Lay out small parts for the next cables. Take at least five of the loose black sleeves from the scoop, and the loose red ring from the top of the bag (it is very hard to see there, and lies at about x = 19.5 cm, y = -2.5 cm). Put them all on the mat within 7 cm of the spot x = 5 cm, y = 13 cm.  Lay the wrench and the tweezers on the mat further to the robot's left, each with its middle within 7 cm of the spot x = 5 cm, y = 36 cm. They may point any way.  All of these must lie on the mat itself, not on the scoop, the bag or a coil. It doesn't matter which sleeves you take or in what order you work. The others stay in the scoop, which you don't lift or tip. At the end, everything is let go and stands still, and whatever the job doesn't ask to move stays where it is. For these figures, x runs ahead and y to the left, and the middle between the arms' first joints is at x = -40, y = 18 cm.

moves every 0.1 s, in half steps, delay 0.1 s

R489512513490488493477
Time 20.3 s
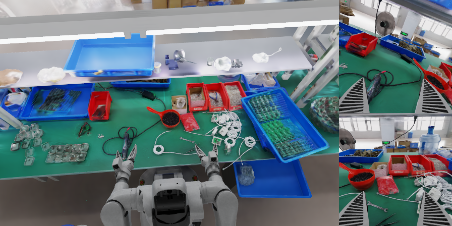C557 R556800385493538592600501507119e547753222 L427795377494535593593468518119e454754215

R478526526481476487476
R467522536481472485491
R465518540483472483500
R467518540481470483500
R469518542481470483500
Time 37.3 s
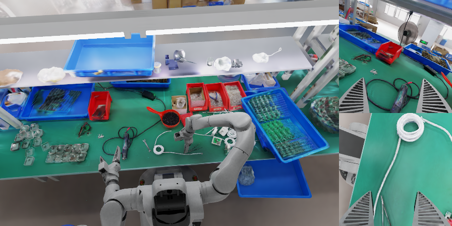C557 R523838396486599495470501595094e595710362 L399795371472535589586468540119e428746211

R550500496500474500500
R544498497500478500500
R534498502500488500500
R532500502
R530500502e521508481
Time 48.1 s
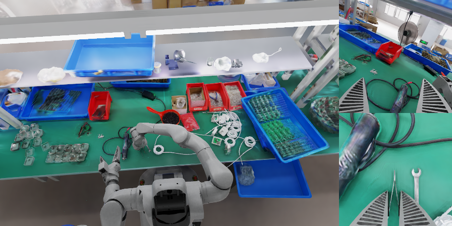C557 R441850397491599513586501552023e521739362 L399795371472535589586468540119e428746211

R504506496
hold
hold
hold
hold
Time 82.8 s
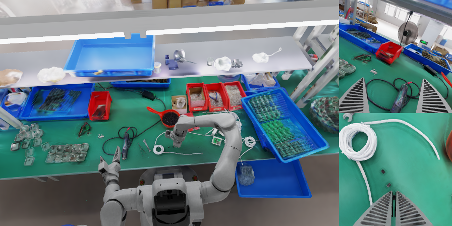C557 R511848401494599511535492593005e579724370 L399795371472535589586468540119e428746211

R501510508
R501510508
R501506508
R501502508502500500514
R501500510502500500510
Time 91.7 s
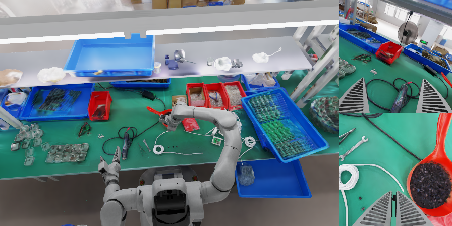C557 R497827425483597519526486596007e574723372 L399795371472535589586468540119e428746211

R490548437493500489500
R491532457494502494500
R493540463494500494500e473496506
R494548470495502492500e470494506
R487536479496500494500
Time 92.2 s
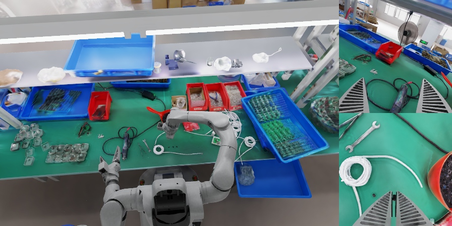C557 R496838413491599514526489596007e568727373 L399795371472535589586468540119e428746211

R489530481498500496500
R493528479
R497526486e486496503
R499524490e488490503
R490510501
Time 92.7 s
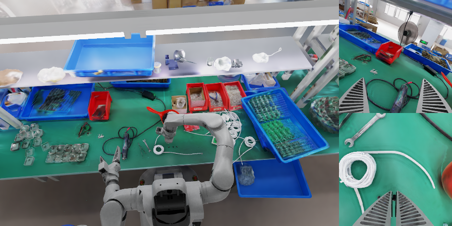C557 R495846410494599513526489596007e564728373 L399795371472535589586468540119e428746211

R492508499
R496512496
R498512496
R498512498e490496501
R498512498e490494501
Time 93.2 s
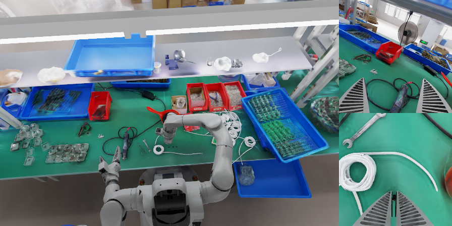C557 R495849409494599513526489596007e563729373 L399795371472535589586468540119e428746211

R494504500
R496500498498500500510
R496500498498500500510
R496500498500500500507
hold
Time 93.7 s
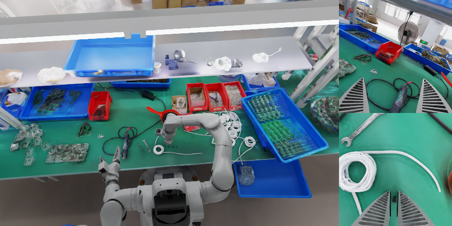C557 R494851409494599512526489596015e562728373 L399795371472535589586468540119e428746211

hold
R498498496
hold
hold
hold
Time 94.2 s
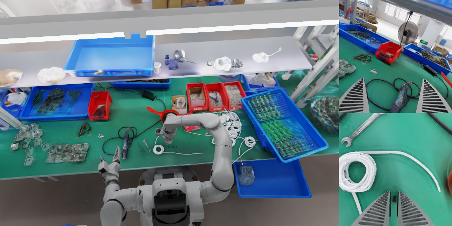C557 R494850409494599512526489596015e562727373 L399795371472535589586468540119e428746211

hold
R500464506500504500500
R501428510502510502500
R504408532506520502500
R511410545508530503500
R512416563510534503500
R515424575510534501500
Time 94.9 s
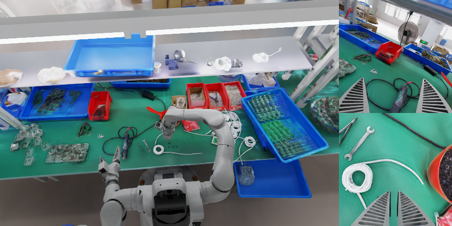C557 R494833414494599516542488590015e563720374 L399795371472535589586468540119e428746211

R514432583510534501500
R510438587510534503500
R510462585510530503500
R510482581510528503500
R510494563506522502500
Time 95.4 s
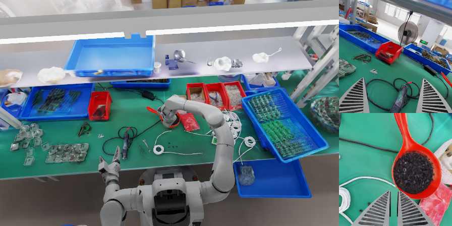C557 R497820431498597524564483575015e560715375 L399795371472535589586468540119e428746211

R520506560506522502500
R528516560506526502500
R528518554504524502500
R527528546504522502500
R525536540504522502500
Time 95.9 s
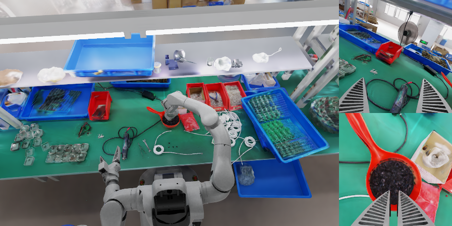C557 R502820447502596529579481558015e556718375 L399795371472535589586468540119e428746211

R524538534504520500500
R517528521504514500500
R511528511502506500500
R510530507
R510528507500502500500
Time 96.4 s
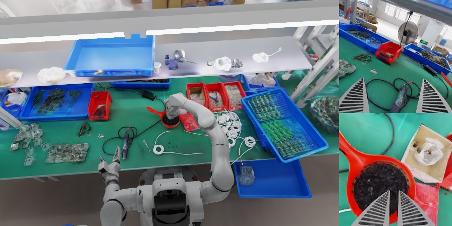C557 R507828455504595532586480547015e553725374 L399795371472535589586468540119e428746211

R506522504
R506518504
R504514504500502500500
R504514504
R506514502
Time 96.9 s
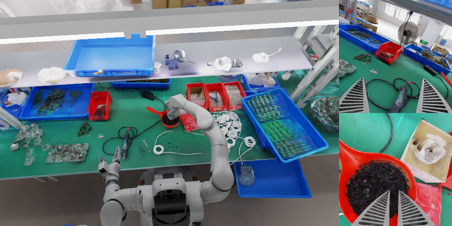C557 R508832456504595532587481545015e552727374 L399795371472535589586468540119e428746211

R506514502
R506512504
R504508502
R502504500
hold
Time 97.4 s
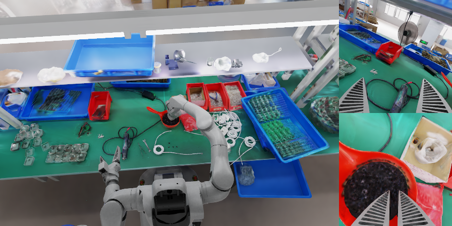C557 R508834456504595532587481545015e552729374 L399795371472535589586468540119e428746211

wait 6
R502510502500502500500
R502516502
R500512500
R500510500
R502512502
R500512502
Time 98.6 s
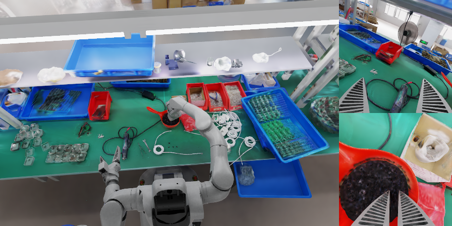C557 R509837457505595532587480544015e551731373 L399795371472535589586468540119e428746211

R500510502
R500508502
R500510504
R500510504
R500506500
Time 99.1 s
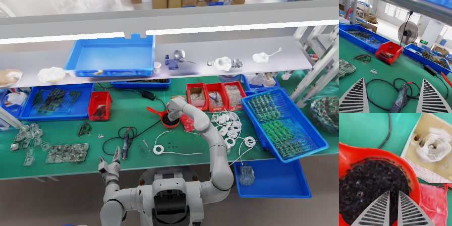C557 R509840457505595532587481544015e549732373 L399795371472535589586468540119e428746211

hold
hold
hold
R500502498500500500490
R500502498500500500490
hold
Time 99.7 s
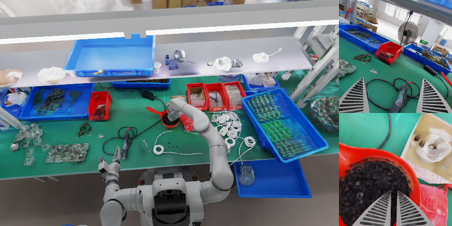C557 R509840458505595532587480544007e549733373 L399795371472535589586468540119e428746211

hold
hold
hold
R500502498500500500506
hold
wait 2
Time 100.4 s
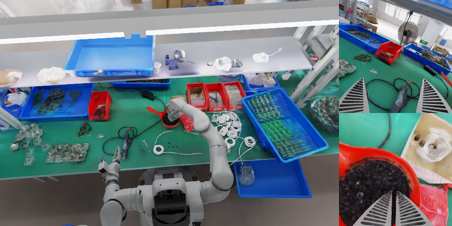C557 R509840458505594532587480544005e550732373 L399795371472535589586468540119e428746211

hold
R498488502
R498476504
R488448493
R481422485
R478428468500500502500
R477446456496500504500
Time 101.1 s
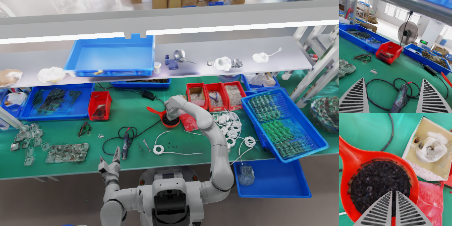C557 R506831453505595531587481544005e553727374 L399795371472535589586468540119e428746211

R475454452496498504500
R480466448496498504500
R484476441496498506500
R486482439496498506500
R492486465
